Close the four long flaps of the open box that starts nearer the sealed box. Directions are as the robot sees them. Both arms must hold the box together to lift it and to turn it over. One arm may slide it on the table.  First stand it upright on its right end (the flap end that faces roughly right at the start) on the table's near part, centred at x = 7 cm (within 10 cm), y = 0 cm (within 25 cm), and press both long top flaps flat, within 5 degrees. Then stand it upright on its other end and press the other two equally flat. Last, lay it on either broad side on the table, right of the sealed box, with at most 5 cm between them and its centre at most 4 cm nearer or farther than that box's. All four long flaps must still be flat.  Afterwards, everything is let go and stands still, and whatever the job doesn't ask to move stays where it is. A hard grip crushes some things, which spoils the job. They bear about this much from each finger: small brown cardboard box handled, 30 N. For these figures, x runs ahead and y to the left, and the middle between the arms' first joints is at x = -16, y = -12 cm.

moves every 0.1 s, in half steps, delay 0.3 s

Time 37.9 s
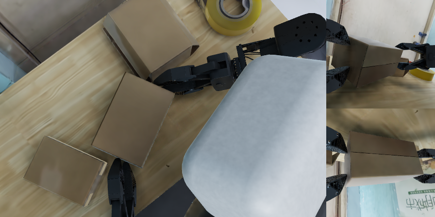C581 R493741303405529485469406513042e622670325 L474741263491518598529594485044e504674140

R497532479e492528482 L507536504
R498518493499498499500e499516486 L503522497501500499500
R501508508500502500500 L498510493500500500500
R504488511 L496492489
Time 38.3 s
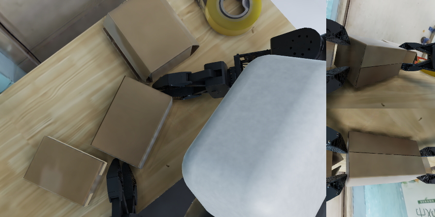C581 R492750303406533490466407516042e621675322 L473750263487522597533593483044e505678142

R505478512 L493478486
R503448508 L492452488
R502426507 L494430489
R500410506 L495414490
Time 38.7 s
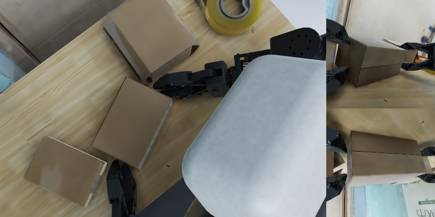C581 R493751304406533490466407516042e622675321 L472751262487522597533593483044e505677142

R502408507 L495412490
R500422506 L495426490
R499438504 L497442492
R499468501 L497470495
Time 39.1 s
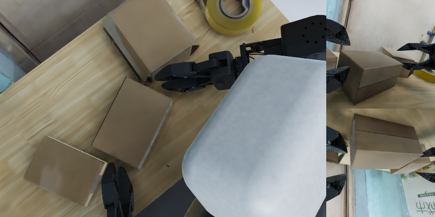C581 R494737306406533490466408516042e626667324 L471737260487522597533593483044e506669137

R499488499 L497490497
hold
hold
hold
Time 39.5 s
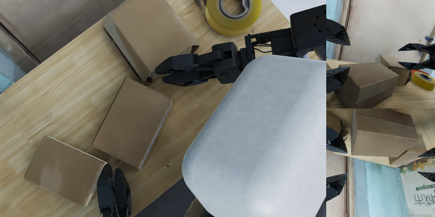C581 R494727307406532490466407516042e629660326 L471727259487522597533593483044e507663134

hold
hold
hold
hold
hold
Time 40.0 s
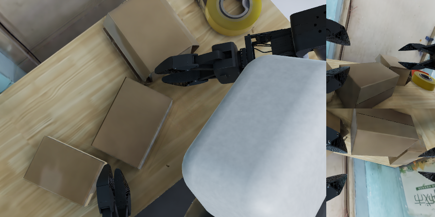C581 R494727306406532490466407516042e629660326 L471727259487522597533593483044e507662134

hold
hold
hold
hold
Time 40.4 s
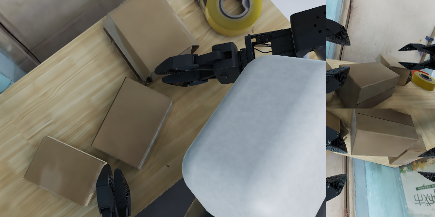C581 R494727306406532490466407516042e629660326 L471727259487522597533593483044e507662134

hold
hold
hold
hold
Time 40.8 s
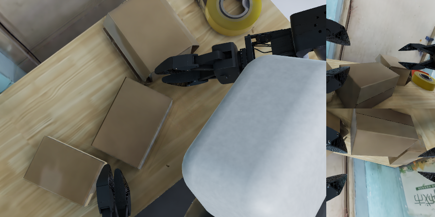C581 R494727306406532490466407516042e629660326 L471727259487522597533593483044e507662134

hold
hold
hold
hold
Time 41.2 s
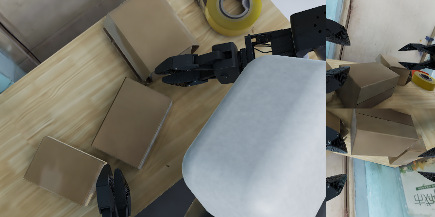C581 R494727306406532490466407516042e629660326 L471727259487522597533593483044e507662134

done
